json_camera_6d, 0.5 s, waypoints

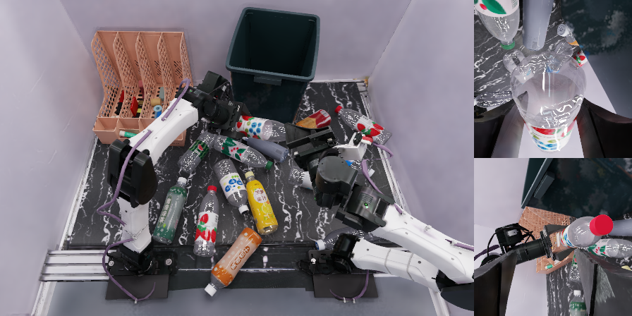R 151 -59 723, -6 -82 56, 48 47 74, 70. L 26 -103 926, 50 18 84, 27 -96 4, 56. Camera 947, 0 -51 -86
{"right": {"position": [0.151, -0.059, 0.723], "rotation": [0.874, -0.318, -0.366, 0.481, 0.469, 0.741], "gripper": 0.070}, "left": {"position": [0.026, -0.103, 0.926], "rotation": [-0.820, -0.209, 0.533, 0.272, -0.962, 0.042], "gripper": 0.056}}

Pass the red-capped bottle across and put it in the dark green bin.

{"right": {"position": [0.148, -0.056, 0.733], "rotation": [0.864, -0.343, -0.368, 0.497, 0.471, 0.729], "gripper": 0.070}, "left": {"position": [0.006, -0.120, 0.880], "rotation": [-0.801, -0.050, 0.597, 0.127, -0.988, 0.088], "gripper": 0.015}}
